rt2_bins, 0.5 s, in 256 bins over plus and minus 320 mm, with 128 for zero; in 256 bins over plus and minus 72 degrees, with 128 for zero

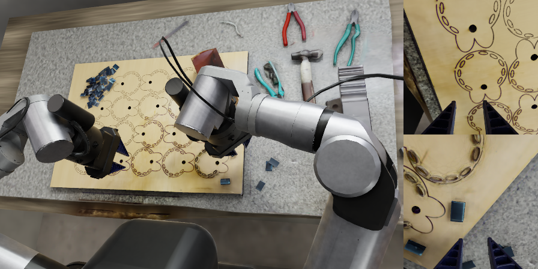R 349 -55 62, 0 0 -100, 63 -78 0, 27. L 301 241 108, 0 1 -100, 99 -17 0, 30. Camera 143 -203 870, 28 29 -92, 8 -96 -27

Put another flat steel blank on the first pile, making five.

0 122 99 119 128 128 169 186 128 128 128 128 128 128 182
